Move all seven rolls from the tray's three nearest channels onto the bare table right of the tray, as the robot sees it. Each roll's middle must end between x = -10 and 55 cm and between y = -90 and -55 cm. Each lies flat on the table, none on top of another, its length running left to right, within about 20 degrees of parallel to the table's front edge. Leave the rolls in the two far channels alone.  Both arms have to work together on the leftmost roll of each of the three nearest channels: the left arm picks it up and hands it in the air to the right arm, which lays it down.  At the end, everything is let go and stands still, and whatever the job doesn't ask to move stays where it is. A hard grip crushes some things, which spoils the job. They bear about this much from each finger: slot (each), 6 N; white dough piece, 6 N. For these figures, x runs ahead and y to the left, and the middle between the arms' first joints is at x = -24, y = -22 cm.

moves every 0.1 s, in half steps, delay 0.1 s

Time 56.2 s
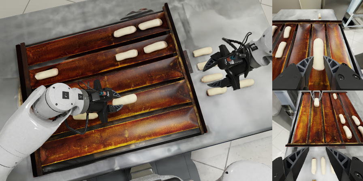C576 R560687306447584488478500598050e628627244 L488700289564576515523500403032e396656218

R362498465499496504500
R362496467
R360496465501496504500
R360496465501496504500
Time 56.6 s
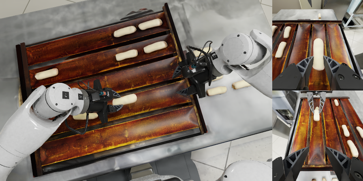C576 R533687300446583488479501598050e624632254 L488700289564576515523500403032e396656218

R368496465
R372496466501494504500
R403496474499496504500
R431498478
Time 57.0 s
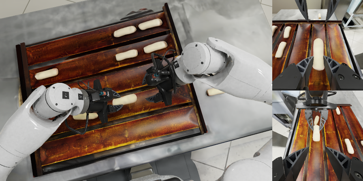C576 R508687294445583487478500597050e614640268 L488700289564576515523500403032e396656218

R467498492
R487498496
hold
hold
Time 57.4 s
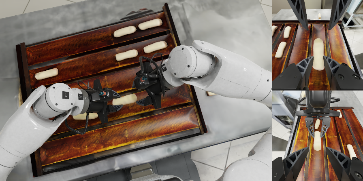C576 R502687292445582486477500597050e609643273 L488700289564576515523500403032e396656218

R490518499
R480536496
R474550490500498500495
R468552490500498500495
R471542491497500501495
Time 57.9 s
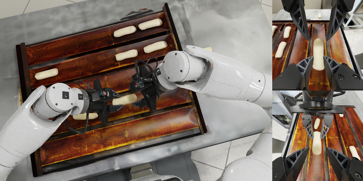C576 R498693291445582487477500597048e607645274 L488700289564576515523500403032e396656218

R478532491497500501495e486502512
R489516496500500500495e493492508
R498506499501500498495
R499500502500500500495
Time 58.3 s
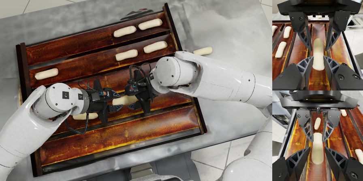C576 R494699290444582486477500597042e605647276 L488700289564576515523500403032e396656218

R500500500500500500495
R498500499500500500495
R500500500500500500495
R500500500500500500495
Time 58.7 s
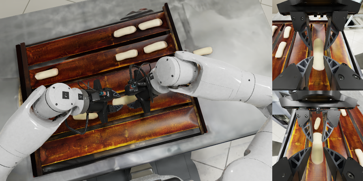C576 R494699290444582486477500597035e604647276 L488700289564576515523500403032e396656218

R500500500500500500495
R500500500500500500495
R500500500500500500495
R500500500500500500495
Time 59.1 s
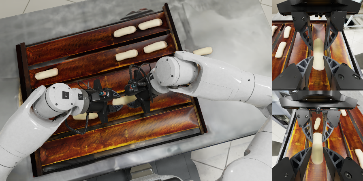C576 R494699290444582486477500597032e604647276 L488700289564576515523500403032e396656218

R500500500500500500509
hold
hold
hold
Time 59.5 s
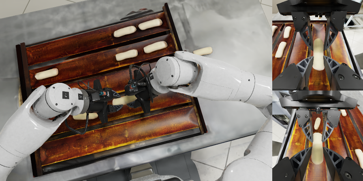C576 R494699290444582486477500597032e604647276 L488700289564576515523500403032e396656218

hold
L500500500500500500518
L500500500500500500518
L500500500500500500511
hold
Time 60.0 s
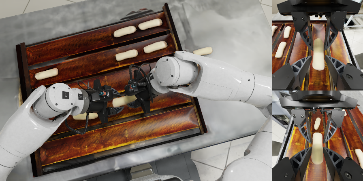C576 R494699290445582486477500597032e604647276 L488700289564576515523500403049e396656218

hold
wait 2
R518500502 L482486497
R535500501499500502500 L467472492
R573502502499500504500 L431460485502496501500
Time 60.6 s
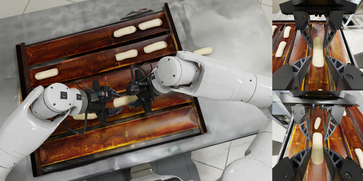C576 R496699290444582486476500597032e607646274 L486699288564576514523499403049e395654216

R600502502498500506500 L403456476501492503500
R622504505499502504500 L377480466498486508500
R628504505499502504500 L369504457495482509500
R633504504499504504500 L364516451495480509500
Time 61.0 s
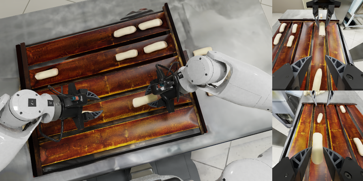C576 R515699290440579485475500597032e620638260 L467692283562576519528500404049e389641202

R635506505499504504500 L360518452495478509500
R635506505497504503500 L361518450493478510500
R635506505496504505500 L361518450493478510500
R635506505496504505500 L361518450493478510500
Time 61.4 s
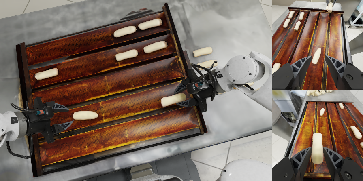C576 R541699291436575484475499597032e628627242 L441694274555580525541500409049e389622183

R635508505497504503500 L361518450493478510500e528408463
R633506504497504503500 L369514450495480509500e526422477
R633506504496504505500 L373518450493480508500
R630518505496504505500 L405514462494484506500
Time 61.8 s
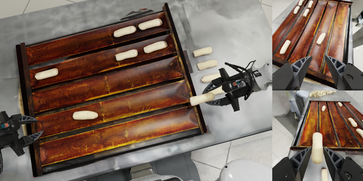C576 R567699291433572483475499597032e630621233 L415696266547583530553501415049e394607176

R628530505497504503500 L435510473494488505500
R606564502497502503500 L471506485
R583592503 L490504493
R545610497
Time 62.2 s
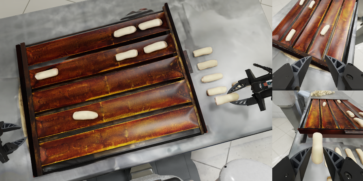C576 R590708292430570483476499597032e630622235 L403698261542585531559500419049e396603174

R521612498
R504590493
R502566494
R501544498
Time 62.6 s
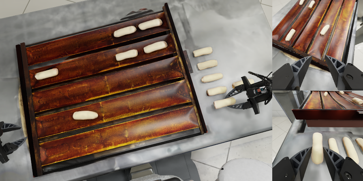C576 R594727292430569483476500597032e628630244 L403698261543585531559500419049e396603174

R501536496
R501520498499500502519
R501508496497500501519
R501502498498500499512
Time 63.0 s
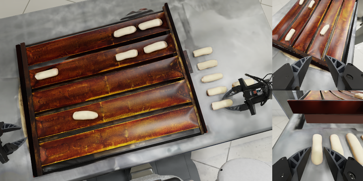C576 R594732292430569483476500597043e627633247 L403698261543585531559500419049e396603174

hold
hold
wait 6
R500480500
R500460500
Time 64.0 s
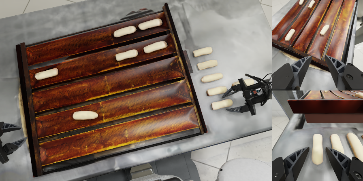C576 R594732292430569482476501597049e627632246 L403698261543585531559500419049e396603174

R501422503503502499500
R499394502503504497500
R476380503504506493500
R452382500503506490500
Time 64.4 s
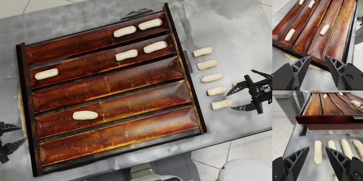C576 R593716292431571484478501598049e629625238 L403698261543585531559500419049e396603174

R412416493504504493500
R388448490504504493500
R371480483502502494500
R369496484502500494500
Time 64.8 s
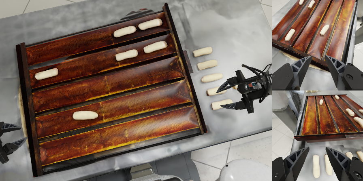C576 R575702291435575488484501599049e630619230 L403698261543585531559500419049e396603174

R367504483502500494500
R364502485502500494500
R365502483501500496500
R365504483501500496500
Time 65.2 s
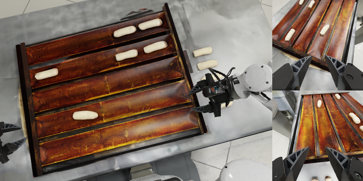C576 R549704289439579491487502599049e629622235 L403698261543585531559500419049e396603174

R365504483501500496500
R361502484501500496500
R361502484501500496500
R361502482501500496500
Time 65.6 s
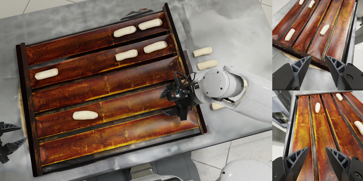C576 R523706287444582494490501600049e624634252 L403698261543585531559500419049e396603174

R361502482501500496500
R361502482501500498500
R361502482501502498500e383552599
R363504482499502496500e370510602
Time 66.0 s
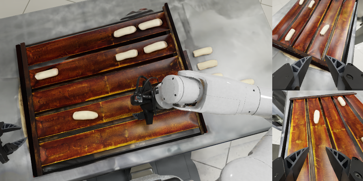C576 R496707284446584496493500600049e606648273 L403698261543585531559500419049e396603174

R369512484500500492500
R370520486502502492500
R379530485500502492500
R388538488500502494500e367502530
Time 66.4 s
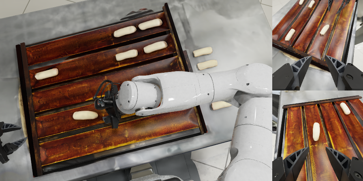C576 R469710281450587498496500600049e580650289 L403698261543585531559500419049e396603174

R420536494
R449532496501500496500
R475518500e465486506
R492506500e486482506
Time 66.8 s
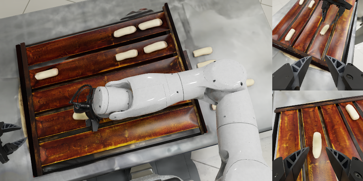C576 R455716280452588498497500600049e563651292 L403698261543585531559500419049e396603174

R503500505
hold
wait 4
R493514502
R485528500500504500500
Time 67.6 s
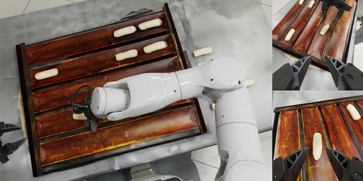C576 R454716280453588499497500600049e561649293 L403698261543585531559500419049e396603174

R482538497498504499495
R481538494498502499495e467478506
R484532497501500498495e465462510
R489526503
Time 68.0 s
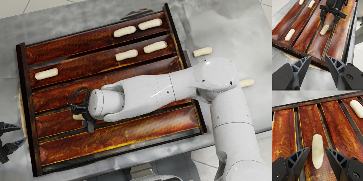C576 R450723280452588499499501600045e557649293 L403698261543585531559500419049e396603174

R494516500501500498495
R496506499500500500495
R499502497499498502495
R499500497500498500495
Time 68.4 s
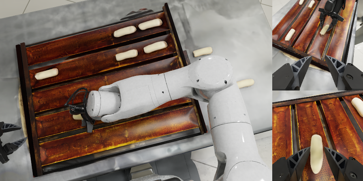C576 R449725280453588500499500600040e554647293 L403698261543585531559500419049e396603174

R501500498500500500495
R500500500500500500495
R499500497500500500495
R499500497500500500495
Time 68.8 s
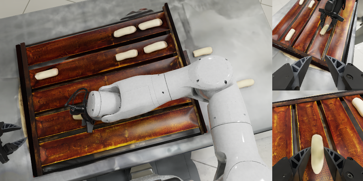C576 R449726280453588500499500600034e554647293 L403698261543585531559500419049e396603174

hold
hold
hold
R500484500500500500509
R500468500
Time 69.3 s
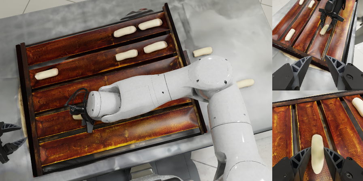C576 R450725280453588500499500600033e554646293 L403698261543585531559500419049e396603174

R499440502e498438514
R499422504e497418516
R500432508
R500452500
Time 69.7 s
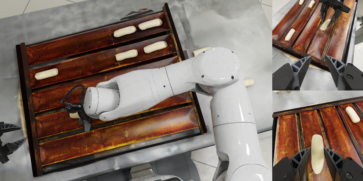C576 R449714280453588500499500600033e553637295 L403698261543585531559500419049e396603174

R502476501e499466502
R499490502e497472501
hold
hold
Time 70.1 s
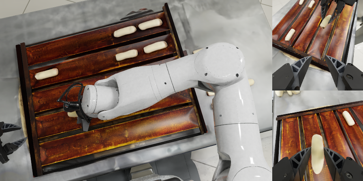C576 R449709280453588500499500600033e553631296 L403698261543585531559500419049e396603174

hold
hold
R518494502
R539490504
R574482511500498500500
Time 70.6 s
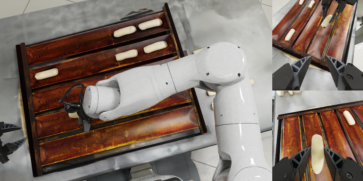C576 R451709280453588500499500600033e556630296 L403698261543585531559500419049e396603174

R600476515500496500500e594440494
R622474519500496500500e614430483
R631474522
R634480519501498498500
